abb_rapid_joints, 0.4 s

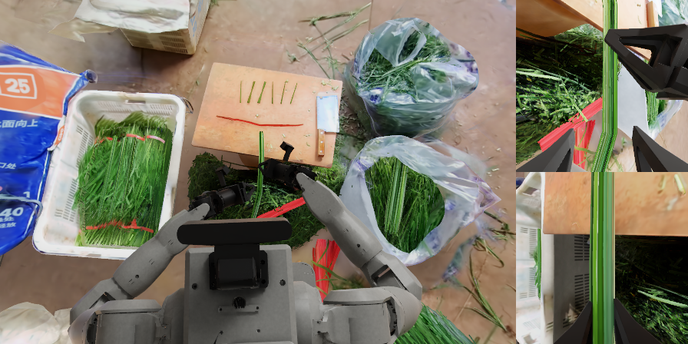R joints -4 -34 33 104 -100 -30 -29, 512 -69 73, 48 60 -64, -8 -70 -71, 16. L joints -1 36 -39 -116 94 26 -32, 419 -12 100, 43 -66 -61, -7 -70 71, 47. Camera 40 -33 1367, 33 -1 -94, -5 -100 0
T_ROB_R: MoveAbsJ [-3.8,-34.4,32.6,104.2,-99.6,-30.2,-29.0], vmax, fine, tool0;
T_ROB_R: g_MoveTo 16.5;
T_ROB_L: MoveAbsJ [-1.3,35.7,-38.7,-116.2,93.7,26.4,-31.5], vmax, fine, tool0;
T_ROB_L: g_MoveTo 46.8;

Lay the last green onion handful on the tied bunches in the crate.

T_ROB_R: MoveAbsJ [-4.4,-33.4,33.2,103.9,-99.2,-29.8,-29.7], vmax, fine, tool0;
T_ROB_R: g_MoveTo 11.2;
T_ROB_L: MoveAbsJ [-1.2,34.9,-39.0,-116.2,93.2,25.8,-31.8], vmax, fine, tool0;
T_ROB_L: g_MoveTo 47.7;
